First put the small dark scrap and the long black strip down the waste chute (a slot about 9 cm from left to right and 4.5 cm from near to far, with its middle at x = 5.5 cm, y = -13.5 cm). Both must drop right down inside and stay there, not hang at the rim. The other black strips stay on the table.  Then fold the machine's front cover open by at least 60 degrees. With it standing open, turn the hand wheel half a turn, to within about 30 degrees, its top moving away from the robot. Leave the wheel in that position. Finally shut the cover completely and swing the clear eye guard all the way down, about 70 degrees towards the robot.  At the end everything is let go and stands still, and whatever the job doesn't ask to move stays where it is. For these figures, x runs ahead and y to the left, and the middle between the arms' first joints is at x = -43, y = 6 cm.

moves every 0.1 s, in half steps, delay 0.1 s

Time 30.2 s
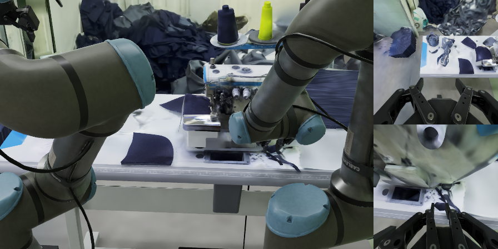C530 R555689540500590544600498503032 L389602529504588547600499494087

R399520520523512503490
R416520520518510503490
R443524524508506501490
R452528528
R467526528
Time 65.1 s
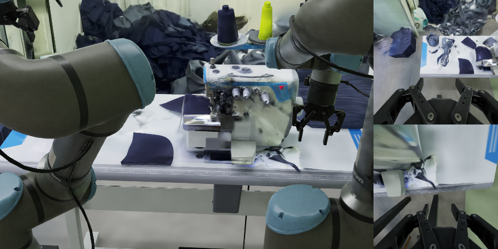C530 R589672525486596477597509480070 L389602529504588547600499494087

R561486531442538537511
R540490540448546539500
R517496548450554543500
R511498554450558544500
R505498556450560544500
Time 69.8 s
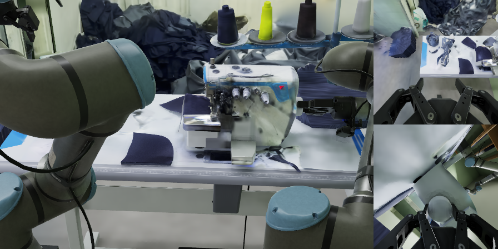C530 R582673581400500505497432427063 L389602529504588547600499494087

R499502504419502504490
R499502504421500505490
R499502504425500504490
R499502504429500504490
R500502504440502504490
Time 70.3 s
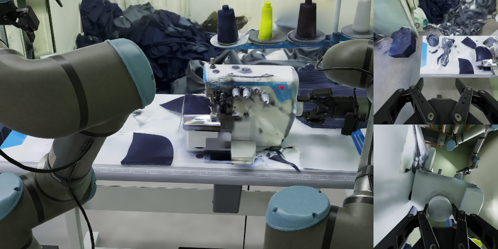C530 R582673581400500505499402481063 L389602529504588547600499494087

R500504504447502502490
R499504504470502501490
R499504504487502501490
R499504502
hold
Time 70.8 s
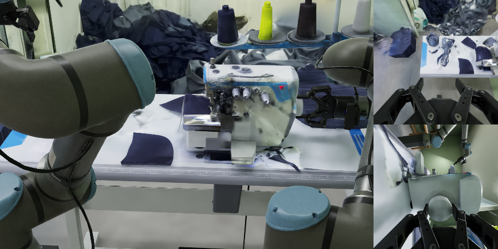C530 R582673581400500506501401510063 L389602529504588547600499494087

hold
hold
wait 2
R501504503500500500515
R501504503500500500515
R501504503522500498515
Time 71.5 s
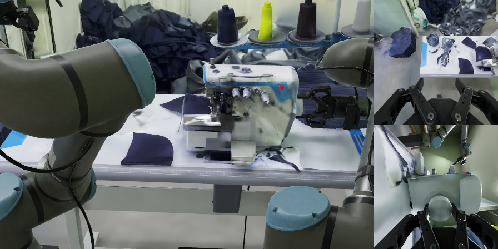C530 R582673581400500506501401510064 L389602529504588547600499494087

R500502500544500498512
R500500500569500495500
R500500500577500497500
R500500500588500495500
R500500500592500496500
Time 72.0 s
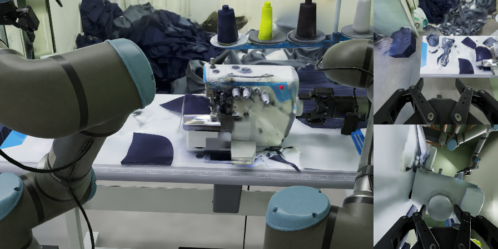C530 R582673581400500505498406467078 L389602529504588547600499494087

R500502500595500495500
R500504500595500495500
R500504500590500495500
R500504500586500496500
R500502500575500496500
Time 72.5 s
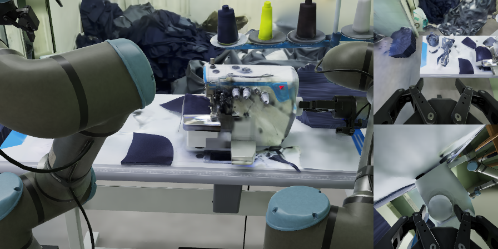C530 R582673581400500505495453412078 L389602529504588547600499494087

R500502500566500497500
R500502500538500498500
R500502500515500500500
R499504497
hold
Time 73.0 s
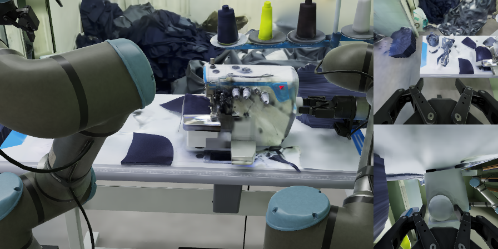C530 R582673582400500505495486401078 L389602529504588547600499494087

hold
hold
R500500500500500500460
R497500501500500500460
R497500501500500500460
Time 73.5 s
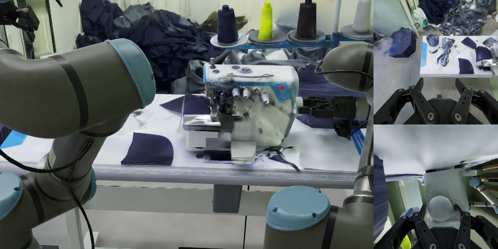C530 R582673581400500505495486401063 L389602529504588547600499494087

R497500501500500500460
R497500501500500500460
R497500501500500500460
R497500501482500501490
R497500501462500502490
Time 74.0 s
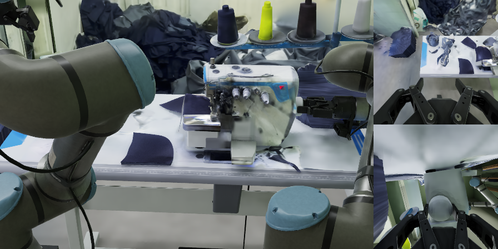C530 R582673581400500505495484401063 L389602529504588547600499494087

R497500501443500503490
R497500501436500504490
R497500501427500505490
R497500501422500505490
R499500502419500504490
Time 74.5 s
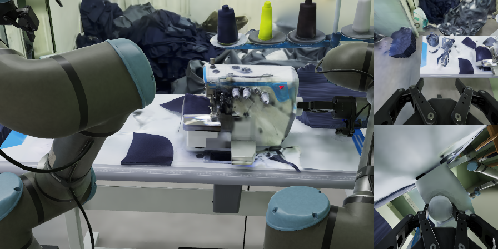C530 R582673581400499506496442419063 L389602529504588547600499494087

R499500502419500504490
R500500500419500504490
R499500502419500504490
R499500502425500504490
R499500502429500504490
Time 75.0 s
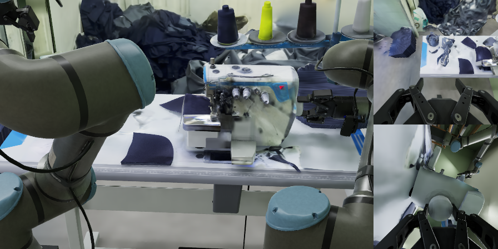C530 R582673581400500506499404471063 L389602529504588547600499494087

R499500502440500504490
R499500502445500504490
R499500502467500502490
R497500501487500501490
R497500501
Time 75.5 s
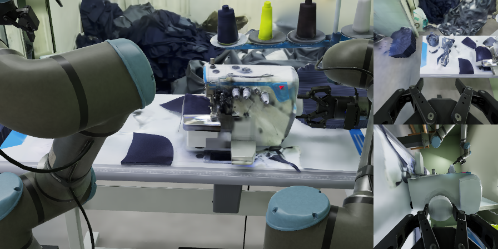C530 R582673581400500506501401511063 L389602529504588547600499494087

R497500501
R498500499
R498500499
R500500500498500499518
R500500500498500499518
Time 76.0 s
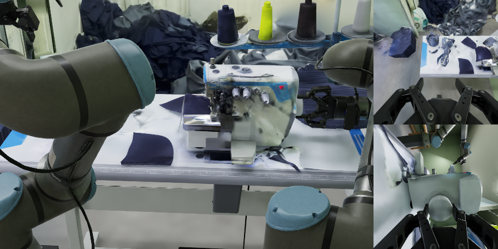C530 R582673581400499506501401511063 L389602529504588547600499494087

R520500499500500500518
R538500498500500500514
R556500488508498497500
R561502477515496495500
R547502448543488485500
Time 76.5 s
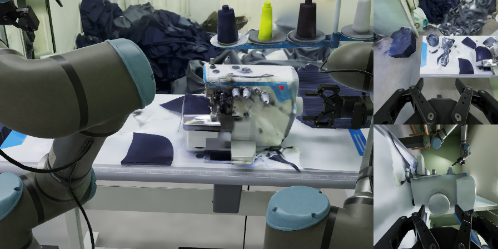C530 R589673580400501505500400508080 L389602529504588547600499494087

R531504424563482478500
R515502409578476471500
R516500412580476472500
R507504419581478470500
R500504425580478472500
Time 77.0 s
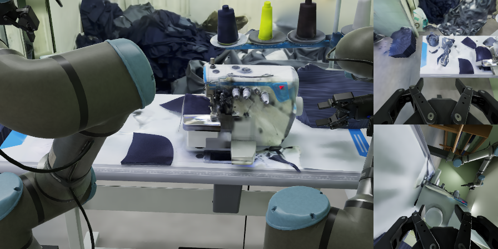C530 R595674561403522494484415450080 L389602529504588547600499494087

R488508435580478472491
R482510439580476472491
R475512445578478471484
R472512448578478471492
R471514449580478472487
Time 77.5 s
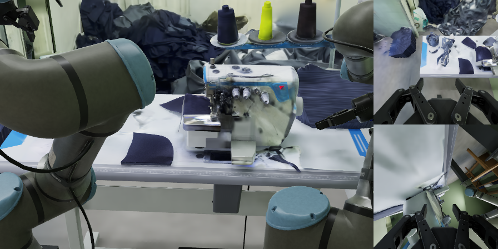C530 R591675549410544498483460410068 L389602529504588547600499494087

R471514449581476470494
R473512450581476470487
R471512449578476471493
R468512450578478471488
R465512453578478473494
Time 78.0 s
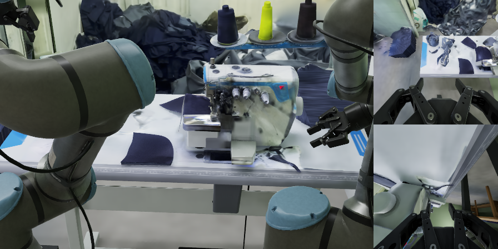C530 R584679536422560518502531405051 L389602529504588547600499494087

R450516458578478473491
R437522464575478474500
R411528469575480474500
R406532477568480476500
R426524485545486484500
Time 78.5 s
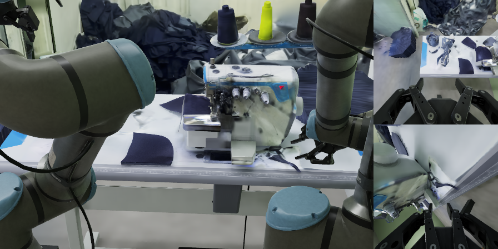C530 R568684528429557542527576441042 L389602529504588547600499494087

R429524489540488486500
R425524489545488486500
R420530496539490488500
R436528509523494492500
R458524520508498497500
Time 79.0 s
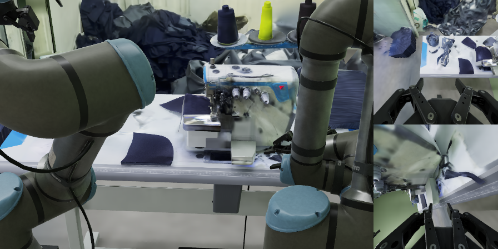C530 R552689527431550552539587469042 L389602529504588547600499494087

R467520519
R484512513
R493506506
hold
hold
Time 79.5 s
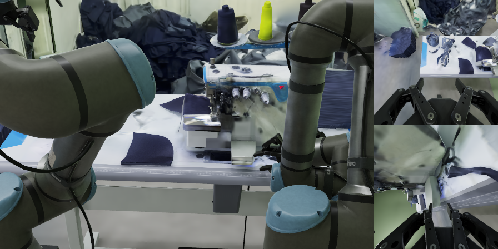C530 R548692529431550552540587470042 L389602529504588547600499494087

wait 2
R500500500
R497500501
R497502503
R495502502
R494502504
R494502504
R497504503
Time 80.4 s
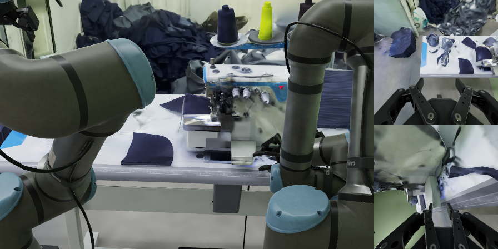C530 R547692530431550552540587470042 L389602529504588547600499494087

R497502503
R495500502
R494500504
R494500504
R494500504
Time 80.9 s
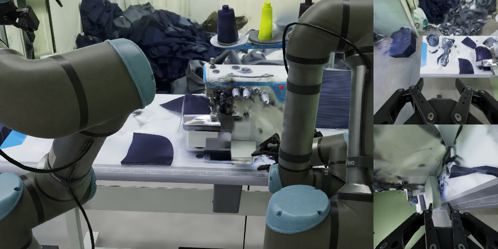C530 R546693531431550552540587470042 L389602529504588547600499494087

R495500502
R497500503
R497500503
R495500502
R495500502
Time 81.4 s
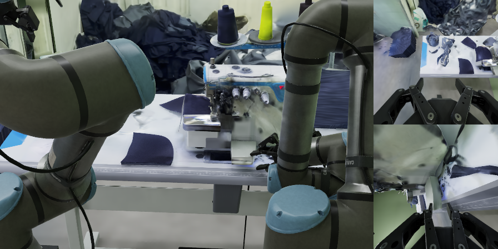C530 R545693531431550552540587470042 L389602529504588547600499494087

R495500502
R497500503
R495500502
R495500502
R494500504
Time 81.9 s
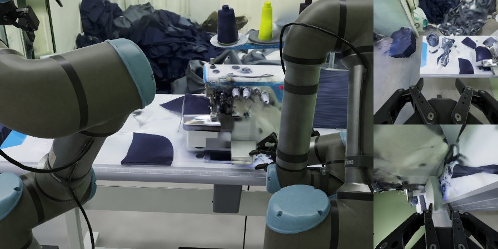C530 R544693532431550552540587470042 L389602529504588547600499494087

R494500504
R497500503
hold
hold
hold
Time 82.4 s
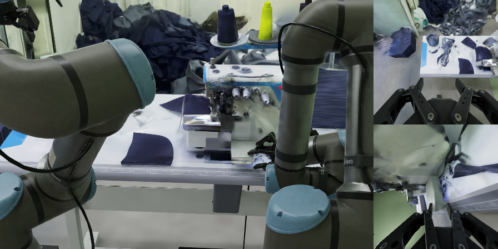C530 R544693532431550552540587470042 L389602529504588547600499494087

hold
R497492503
R493482508
R490464515500504500500
R490452520500508500500
R491444527500516500500
R492444531500522500500
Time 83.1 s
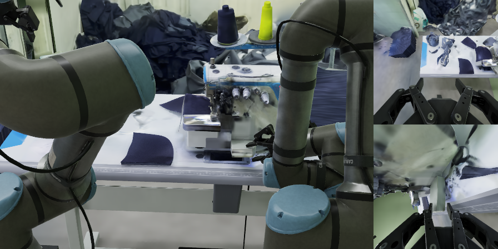C530 R542686535433550555539586469042 L389602529504588547600499494087

R493446538501528503500
R496448542503530503500
R500456548508532507491
R502460553511534509491
R502472553513536510488
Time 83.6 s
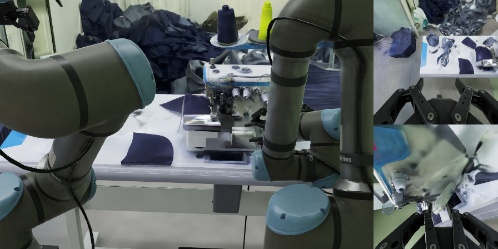C530 R542675545446547570529588463038 L389602529504588547600499494087

R501478552512534507500
R500490539509526506500
R500494528507516505500
R500496517503508503500
R500498515502506501500
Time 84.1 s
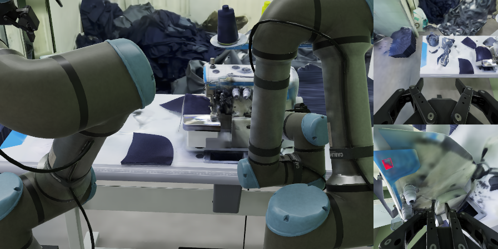C530 R542671554460538583517592465030 L389602529504588547600499494087

R499498508
R499498504
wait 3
R499498502
R501500503
R500500504
R500500500
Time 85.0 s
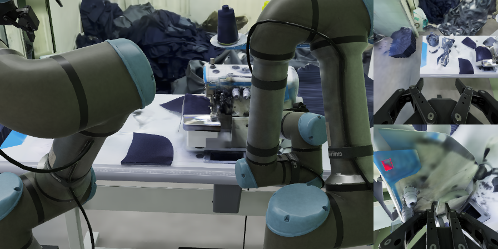C530 R542671556461538584516592465031 L389602529504588547600499494087

hold
R501500498
R501500496
hold
hold
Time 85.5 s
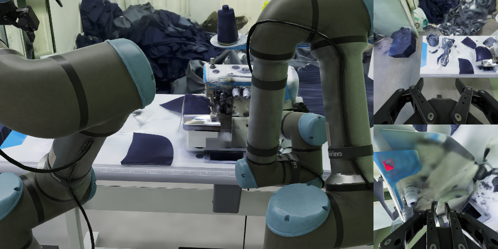C530 R542671555461538584516592466030 L389602529504588547600499494087

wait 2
R499496482498498495500
R498492462496496490500
R486472443487488473500
R477456439482482460500
R467440454479476451492
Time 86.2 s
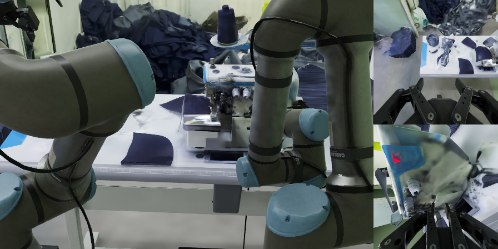C530 R540667547463550578531586460030 L389602529504588547600499494087

R473452470483478461492
R468448483482476458492
R477460482487482467500
R464438488483474456493
R477460493487480469493
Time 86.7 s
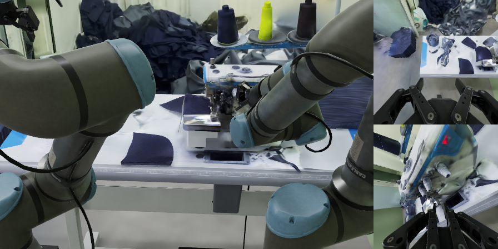C530 R534658541469569565561567458022 L389602529504588547600499494087

R461434495481470456493
R455432504478462448491
R436400513473448433492
R445416530473450439485
R446426537475452445492
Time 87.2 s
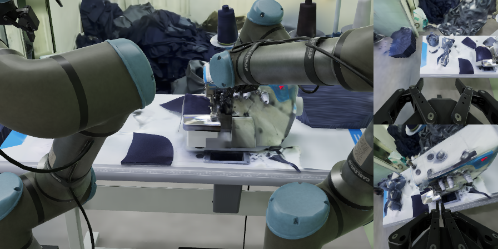C530 R524642542485588544591530472007 L389602529504588547600499494087

R465462555482464460493
R474486565486474471500
R489506560492486484500
R491504548494490489500
R499504523498494495500
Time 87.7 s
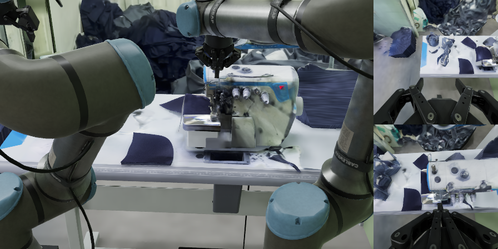C530 R517635555501595531600501493000 L389602529504588547600499494087

R500502511
hold
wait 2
R500510500
R501522498
R500532496
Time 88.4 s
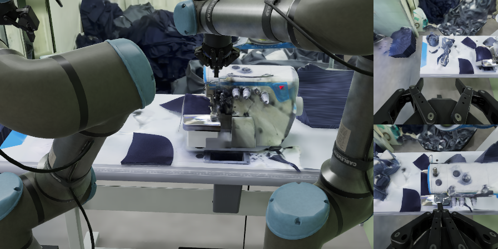C530 R517636556502595530600500495000 L389602529504588547600499494087

R500536494
R497538490
R499540487
R499540487
R500538489
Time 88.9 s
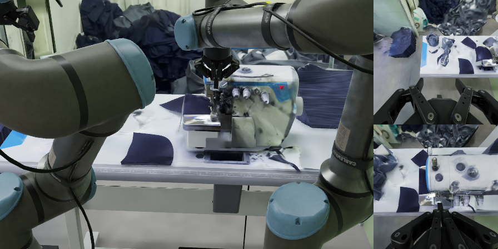C530 R517646554502595530600500495000 L389602529504588547600499494087

R499534493
R497534497
R498526499
R500518500
R500512500
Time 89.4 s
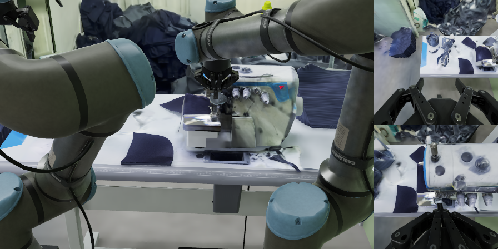C530 R517652553502595530600500495000 L389602529504588547600499494087

R500512500
R501510498
R503506499
R500500500
R500500500
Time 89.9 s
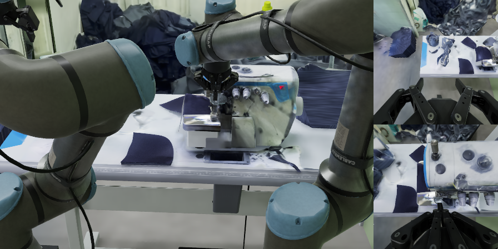C530 R516653553502595530600500495000 L389602529504588547600499494087

R501496498
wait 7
R500502500
hold
R500504500
R500506500
R500506500
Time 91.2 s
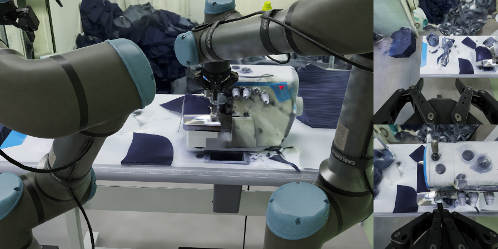C530 R516653553502595530600500495000 L389602529504588547600499494087

R500506500
R500506500
R500506500
R500506500
R502508501
R500500500
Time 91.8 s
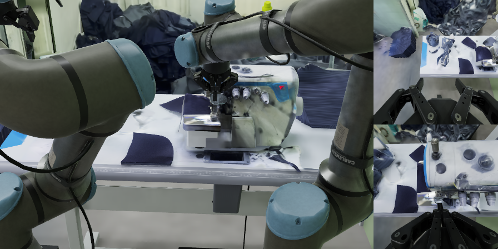C530 R516653553502595531600500495000 L389602529504588547600499494087

R500500500
R501498498
hold
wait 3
R499482491
R499466482
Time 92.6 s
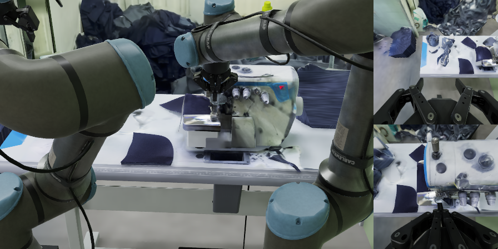C530 R516653552502595530600500495000 L389602529504588547600499494087

R511436463504500501514
R524420451506500500510
R557412434513500501537
R579420428518500499526
R593426423520500499540
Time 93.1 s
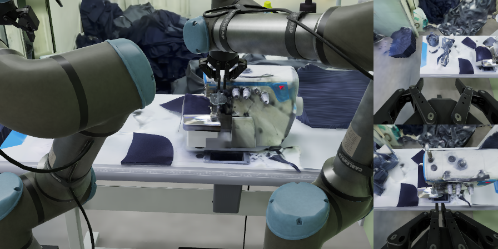C530 R522638542502594535600500494017 L389602529504588547600499494087

R593428425520500499540
R579438433517500500540
R571446442515500500534
R548464461512500498529
R535474473507500499517
